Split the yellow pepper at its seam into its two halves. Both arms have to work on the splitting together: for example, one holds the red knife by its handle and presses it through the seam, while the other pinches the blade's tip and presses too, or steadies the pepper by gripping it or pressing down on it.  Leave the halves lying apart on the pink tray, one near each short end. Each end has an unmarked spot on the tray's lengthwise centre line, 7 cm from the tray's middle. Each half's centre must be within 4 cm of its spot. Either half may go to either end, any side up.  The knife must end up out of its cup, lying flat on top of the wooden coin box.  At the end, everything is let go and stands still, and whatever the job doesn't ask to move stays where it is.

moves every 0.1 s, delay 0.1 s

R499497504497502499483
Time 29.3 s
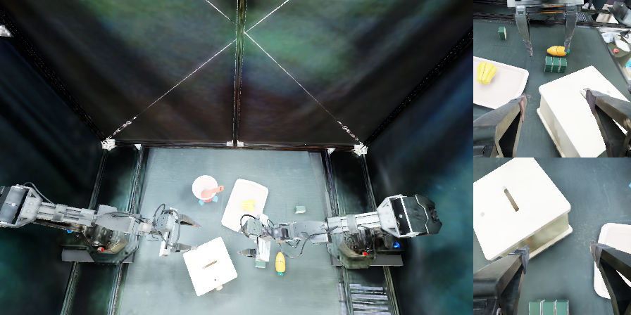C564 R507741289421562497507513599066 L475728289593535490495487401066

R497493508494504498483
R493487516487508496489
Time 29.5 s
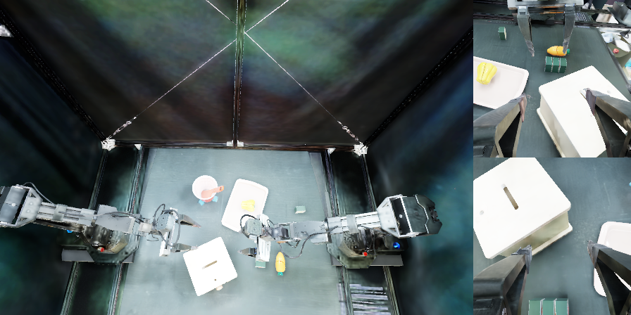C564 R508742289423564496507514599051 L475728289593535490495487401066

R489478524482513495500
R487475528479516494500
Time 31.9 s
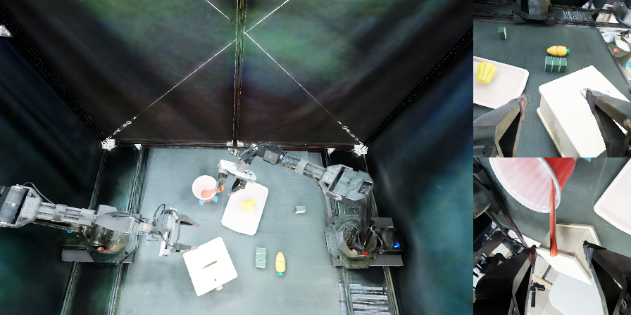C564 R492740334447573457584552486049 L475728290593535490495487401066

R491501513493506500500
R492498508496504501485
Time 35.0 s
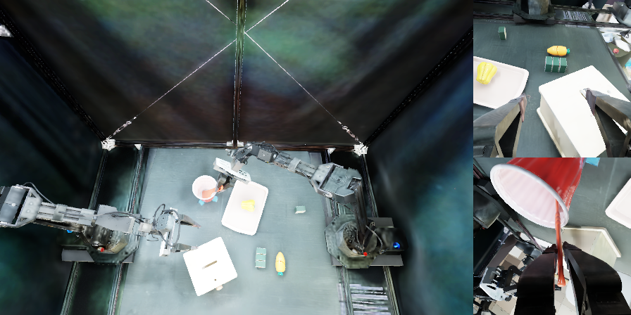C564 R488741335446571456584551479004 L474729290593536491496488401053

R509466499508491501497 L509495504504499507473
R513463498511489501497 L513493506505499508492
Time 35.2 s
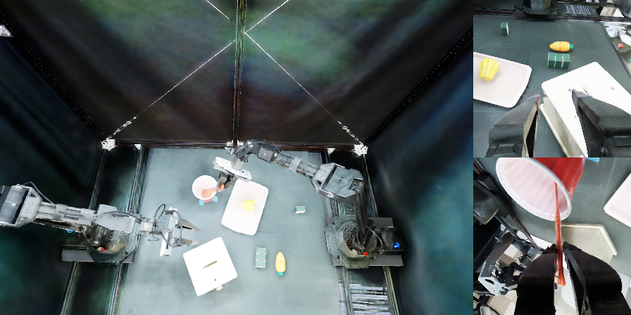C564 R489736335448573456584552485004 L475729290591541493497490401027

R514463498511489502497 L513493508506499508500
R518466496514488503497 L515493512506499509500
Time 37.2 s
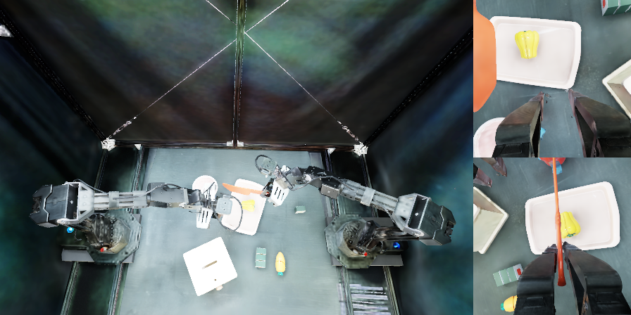C564 R530732330440580505535522591004 L494741317550587506484515402026

R522536494513491500497 L512506516504500505500
R519532494510493499496 L510502513503500504500
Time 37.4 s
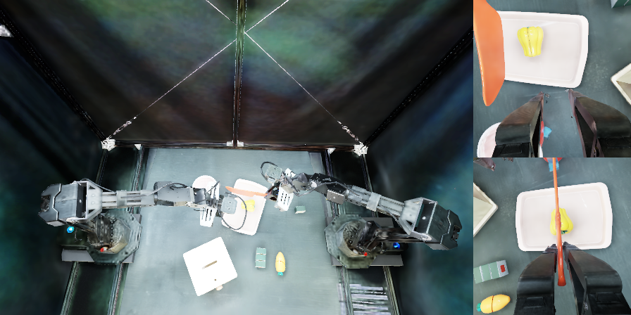C564 R534736329437577508529513595004 L495743319545589507482517403026

R512526495505496498497 L508498510
R510524495504496498496 L507496509502499500500
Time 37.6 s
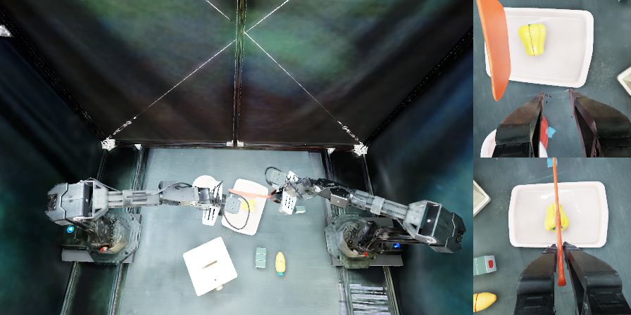C564 R536739329436576511526508596004 L496745320543590508481518403026

R510523495504496498497 L507497509502499500500
R510523495504496498496 L507497508502499500500
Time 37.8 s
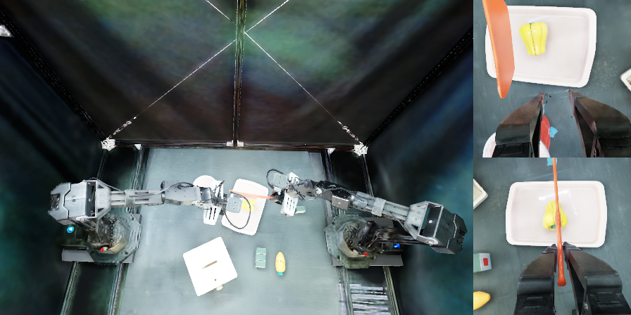C564 R537740328435575512523505597004 L496746321542590509481518404026

R510522495502497497497 L506496508502499500500
R509521495502498497497 L506495508
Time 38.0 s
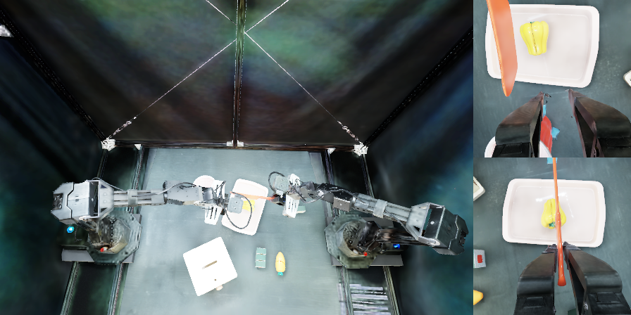C564 R538741328434574513521502598005 L497747322540591510480519404026

R509522495502498497496 L506495507501499500500
R508522496502497497496 L507495507
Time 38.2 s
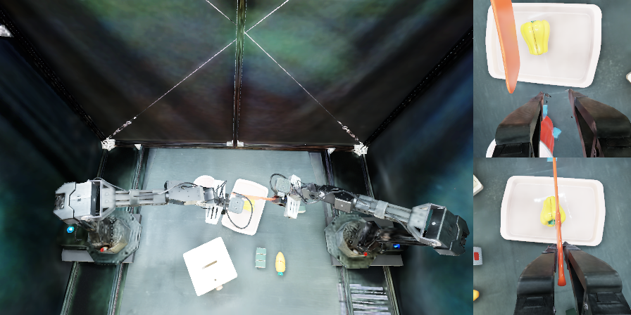C564 R539742328434573514520499598005 L497748322539591510480519404026

R508521496501498497496 L506495506501499500500
R507518496499499497496 L505493506
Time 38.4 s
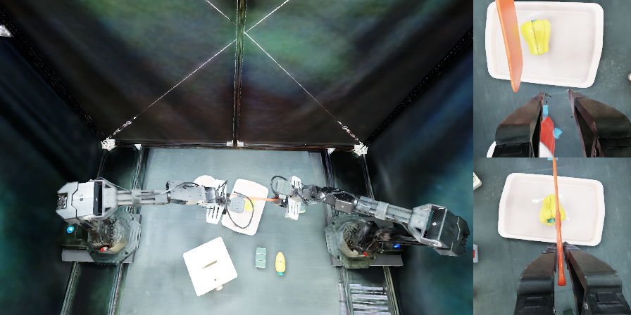C564 R539743328433573514518497598005 L498748323538592510480519404026

R506516497498500497496 L505491505
R505515497498500496497 L505490504
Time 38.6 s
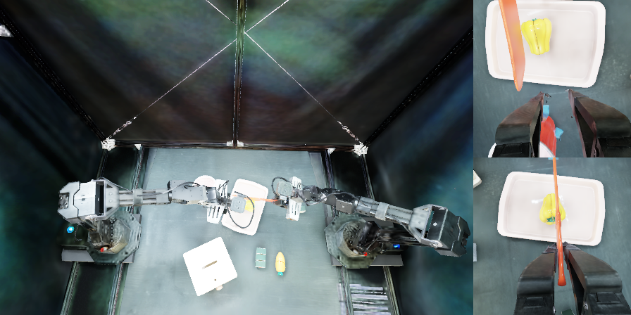C564 R540744327432572514517497598004 L498748323537592511479519404026

R505515498498500496497 L504491504
R505515498498500496496 L504491504
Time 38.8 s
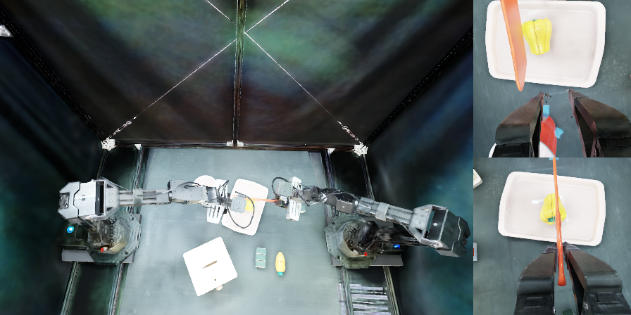C564 R540744327432572514517496598004 L498748323538592511479520404026

R505516498498501496497 L503492503
R503514499498501496497 L502494501
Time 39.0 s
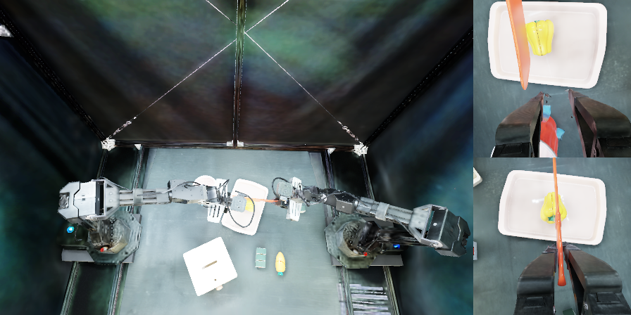C564 R540745327433573514517497598004 L498747324538592511480520404026

R502508499 L501496500
R501505498 L501496500
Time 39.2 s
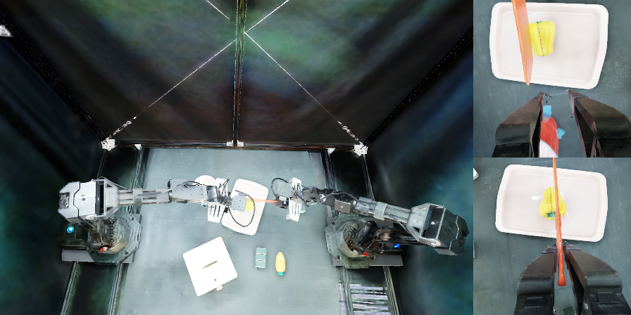C564 R541747327435575514518497598004 L498747324538592511481520404026

R500502498 L501496500
L500497500
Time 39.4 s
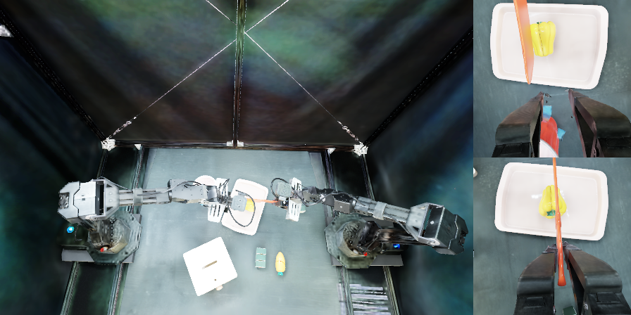C564 R541747327435575514518497598004 L499747324539591511481520404026

L500498500
hold
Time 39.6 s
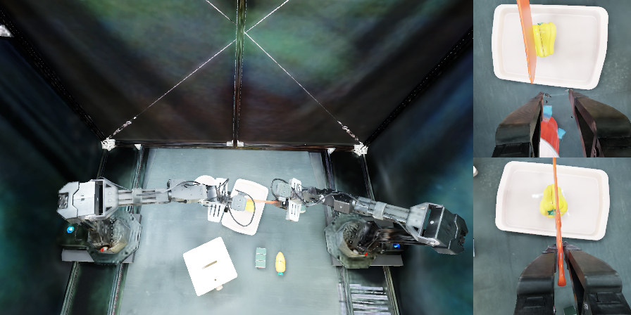C564 R541747327435575513518498598004 L499746324539591511481520404026

hold
hold
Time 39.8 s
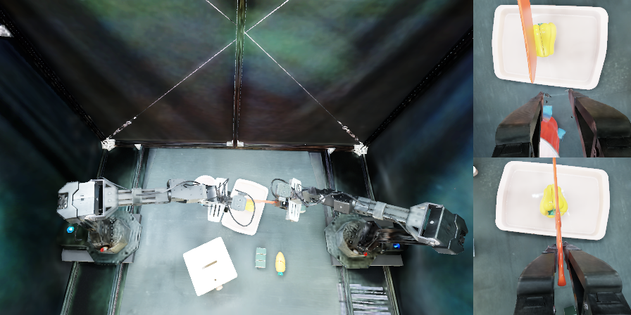C564 R541747327435575513518498598004 L499746324539591511481520404026

R499499500500499501497 L506503509493500501500
R498500498 L512507518487500503500
R498500498 L514512523484499504500
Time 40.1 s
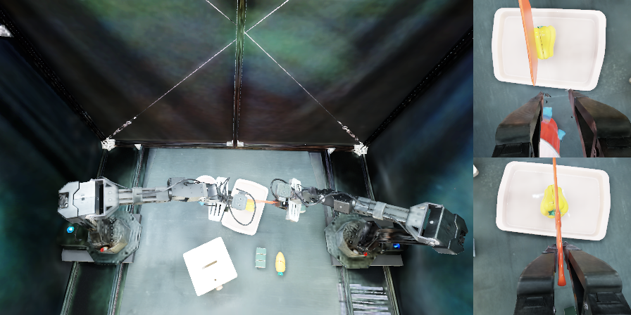C564 R540747326435575513517498599004 L501746326539592505480514403026

R499500498500500501496 L513513521485498504500
R499502498 L513516509490499503500
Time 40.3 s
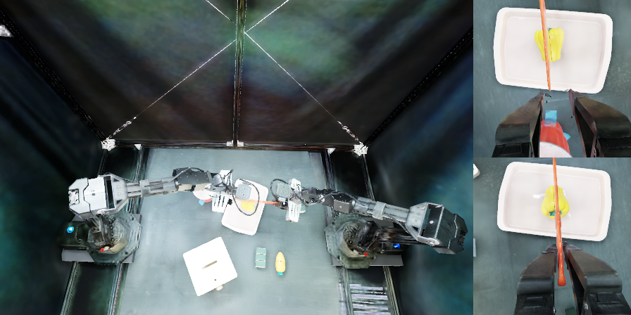C564 R540748326435575513517498599004 L503747332537593498482505402026

R499503499 L511519500495501502500
R500503500 L510519495
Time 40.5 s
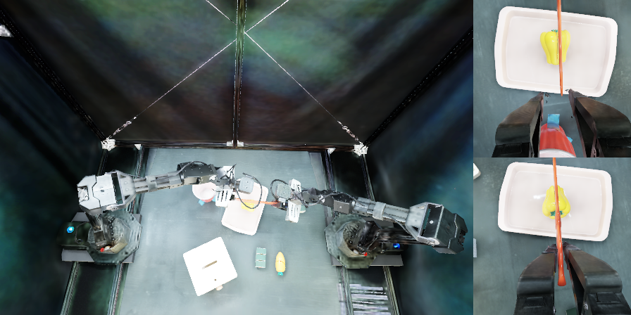C564 R540748326434574513517498598004 L505749333536593495482501402026

R500503501 L508518495
L507513495
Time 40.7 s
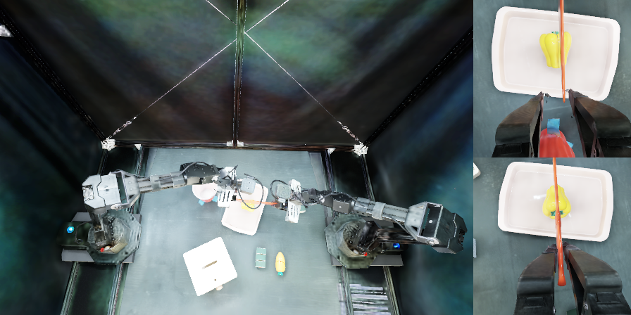C564 R540749326434574513517498599004 L506752333536593495482501402026

R500502501 L505512495500501500492
R500502500 L503513495499501501492
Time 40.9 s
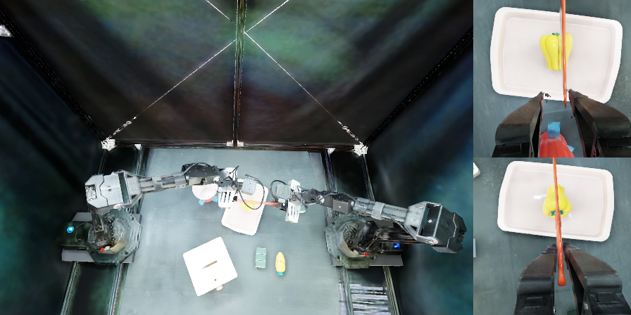C564 R540749326434574513517498599004 L507753333536593495482501402023

R500502501 L501515495499502501495
R500502501 L500516495
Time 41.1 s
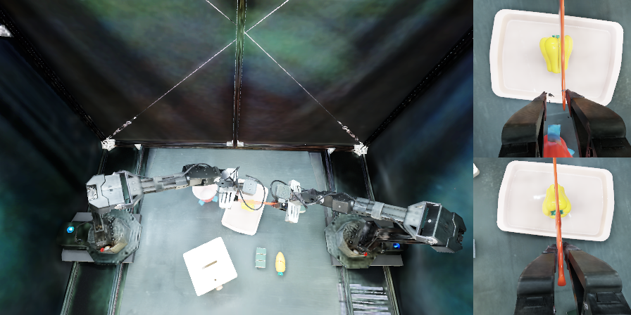C564 R540749326434574513517498598004 L507754332537593494482501402019

L499514496
L498513496
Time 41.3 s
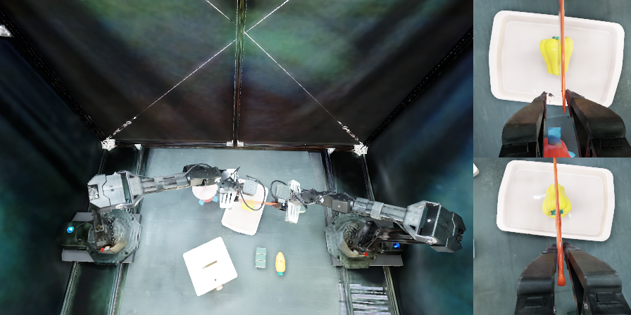C564 R540750326434574513517498598004 L508755332537593495482501402019

L497512496
L497511496
